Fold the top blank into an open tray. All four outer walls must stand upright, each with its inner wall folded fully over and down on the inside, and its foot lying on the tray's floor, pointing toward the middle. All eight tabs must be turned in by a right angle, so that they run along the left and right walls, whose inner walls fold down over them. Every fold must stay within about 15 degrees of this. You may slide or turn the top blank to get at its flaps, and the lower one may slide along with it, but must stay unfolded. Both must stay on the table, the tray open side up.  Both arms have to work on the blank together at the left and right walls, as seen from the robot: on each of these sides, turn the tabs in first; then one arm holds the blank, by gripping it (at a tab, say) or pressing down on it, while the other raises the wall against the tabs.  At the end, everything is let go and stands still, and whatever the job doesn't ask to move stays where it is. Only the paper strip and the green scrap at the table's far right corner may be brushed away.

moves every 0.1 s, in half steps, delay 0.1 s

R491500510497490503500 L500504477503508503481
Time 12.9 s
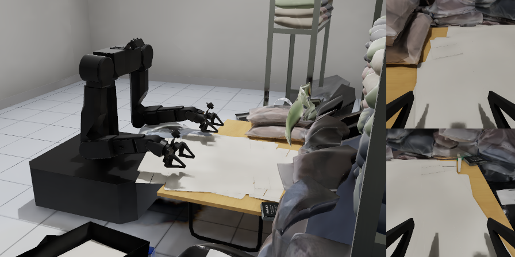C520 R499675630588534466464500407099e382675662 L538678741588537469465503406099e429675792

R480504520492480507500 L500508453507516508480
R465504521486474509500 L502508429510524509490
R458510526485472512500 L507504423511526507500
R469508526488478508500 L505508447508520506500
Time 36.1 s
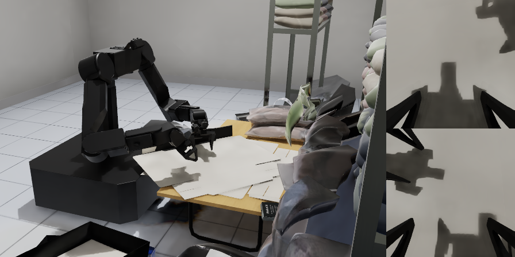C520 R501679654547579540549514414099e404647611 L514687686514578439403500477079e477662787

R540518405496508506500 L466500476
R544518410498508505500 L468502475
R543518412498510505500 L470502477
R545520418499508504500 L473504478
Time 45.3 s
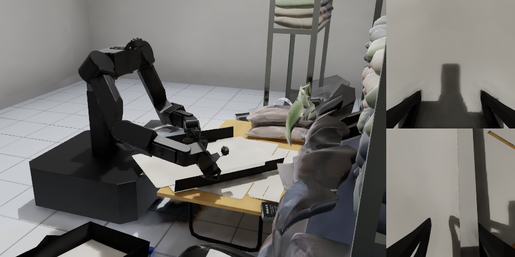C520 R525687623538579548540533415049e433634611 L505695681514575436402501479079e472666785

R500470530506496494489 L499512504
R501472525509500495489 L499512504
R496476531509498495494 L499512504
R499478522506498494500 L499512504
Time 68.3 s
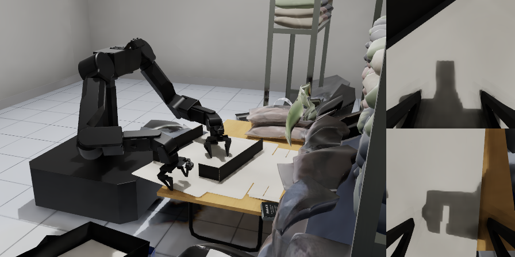C520 R488694618525596507443521421099e402639604 L534695687514578439402500478079e488654784

R505502537 L494512500
R505500532 L494510500
R502500525 L494512500
R504500524 L494510500
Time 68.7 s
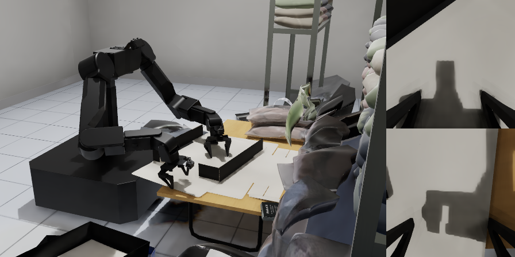C520 R488694621525597507443521421100e403640605 L534695687514578439402500478079e488654784

R504498524e512494498 L494510500
R505496526e514492497 L494510500
R506494528504494501500 L494512500
R508490527504494501500 L494510500
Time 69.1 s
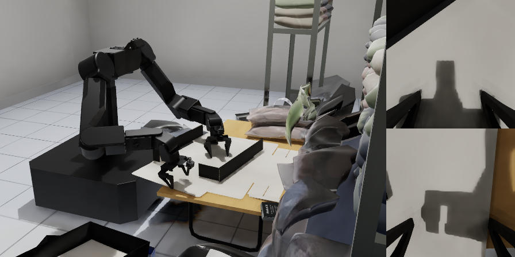C520 R488694621525597506441520421100e404639605 L534695687514578439402500478079e488654784

R511486532504494501500 L494510500
R517482534504496499500 L492510501
R520468538505494496500 L491510499
R521458541506492494500 L491510499
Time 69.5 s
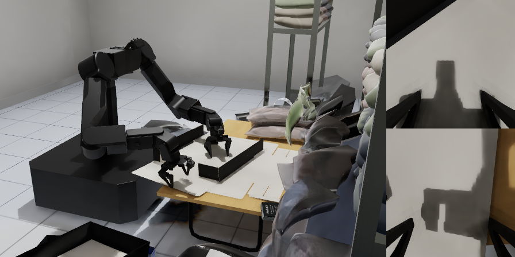C520 R488693621522597505440518422100e406638604 L534695687514578439403501478079e488654784

R525450546504492494500 L491510499
R526448548504492494500 L491510499
R515464531504490492500e512478487 L491510499
R496486501502494495500e490476482 L491510499
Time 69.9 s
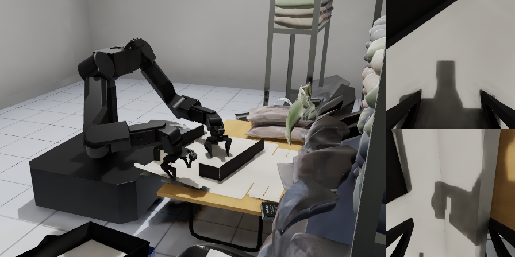C520 R491686627523597508442521421100e408636604 L534695687515578439403501477079e488654784

R483522476 L491510499
R485546471 L491510499
R486548490502504506490 L491510499
R492530501504504505490 L491510499
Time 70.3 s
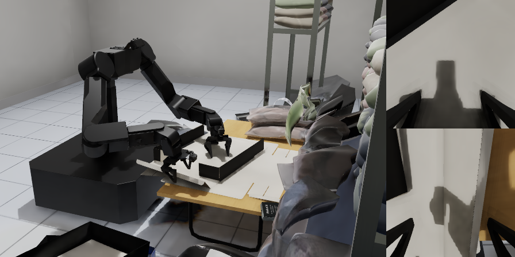C520 R490691625525597508445520419098e407635603 L534695687515578439403501477079e488654784

R508486510504502494480 L491510499
R511460513504502488486 L491510499
R515450518507504483478 L491510499
R515456524508502482486 L491510499
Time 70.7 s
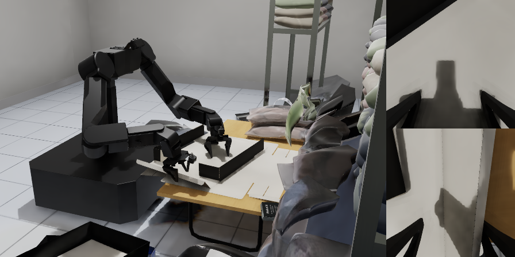C520 R491689627528596509444524420071e407637604 L534695687515578439403501477079e488654784

R518468532508502482479 L491510499
R523472541509504484488 L491510499
R517480536509502488494 L491510499
R516490533510498492489 L491510499
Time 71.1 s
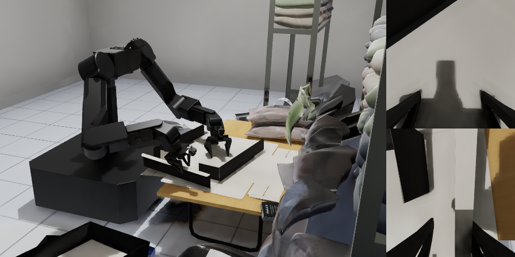C520 R495684632538592512446532422045e406639605 L534695687515578439403501477079e488654784

R513498525509500495488 L491510499
R516500526509502495494 L491510499
R511500519507502495500 L491510499
R507504513506502498495 L491510499
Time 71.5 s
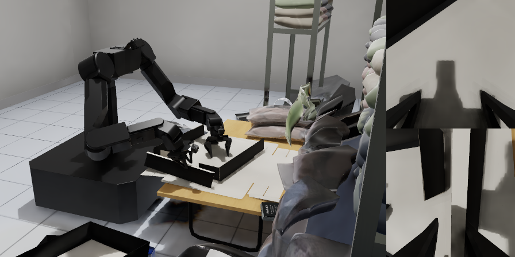C520 R498683638542590516448538423033e408642608 L534695687515578439403501477079e488654784

R505506509506502498494 L491510499
R508508512506502498500 L491510499
R505508509 L491510499
R500502500504502501488 L491510499
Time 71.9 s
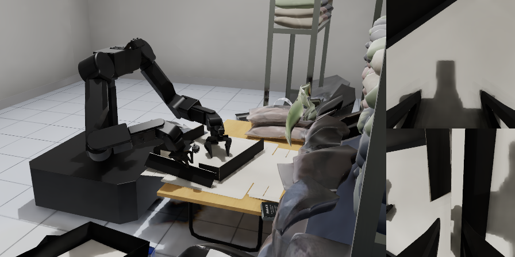C520 R499684640543589517448540424028e408644609 L534695687515578439403501477079e488654784

R495496493503502501488 L491510499
R494496489503502501478 L491510499
R493498487502502499485 L491510499
R493498487 L491510499
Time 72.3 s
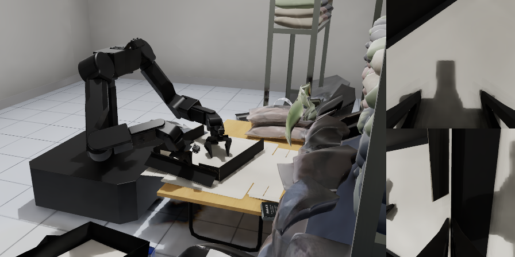C520 R500684640543588519449541425002e409644610 L534695687515578439403501477079e488654784

R493500487 L492510501
R494498489 L492510501
R494498489 L492510501
R494498489 L492510501
R494500489 L492510501
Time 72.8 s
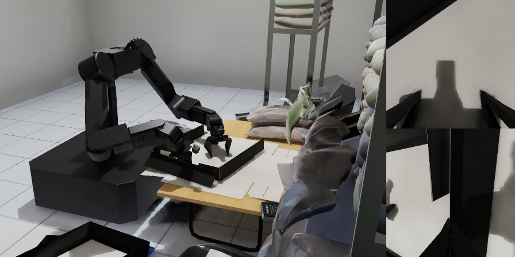C520 R499684640543588519448541425001e408645610 L534695687515578439403501477079e488654784

R495500491 L492510501
R498500494 L492510501
R498500494 L492510501
R498500494 L492510501
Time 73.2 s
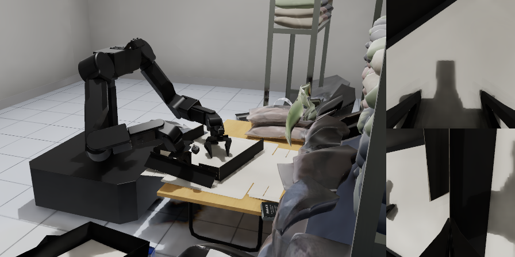C520 R499684640543588519448542425000e408644609 L534695687515578439403501477079e488654784

R499500496 L492510501
L492510503
L494510502
L494510502
R499486498 L494510502
R499470496 L494510502
